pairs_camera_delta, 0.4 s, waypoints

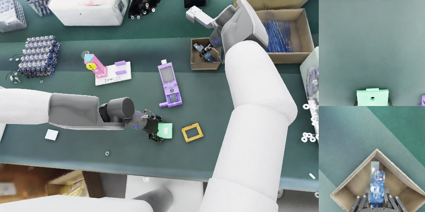R 195 -227 790, -3 7 100, 78 -62 7, 26. L 6 96 741, 51 31 80, 6 -94 33, 59. Camera 737, -18 -33 -92

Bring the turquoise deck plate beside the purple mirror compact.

R: position x=+0 y=+1 z=+3 rotation rx=-0.1 ry=-0.2 rz=+0.1 grip=-12 | L: position x=+0 y=+0 z=+0 grip=-12
